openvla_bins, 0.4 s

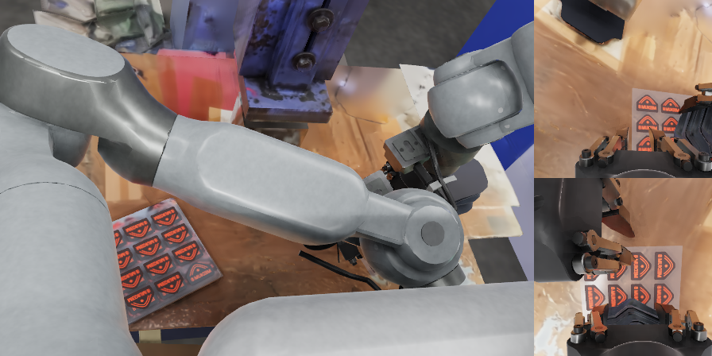R 191 60 865, -10 49 87, -48 -79 39, 61. L 130 80 822, -6 6 100, 87 -49 8, 28. Camera 714, 24 -54 -81

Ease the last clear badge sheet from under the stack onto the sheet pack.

128 128 128 128 128 128 171 129 128 130 128 128 128 82
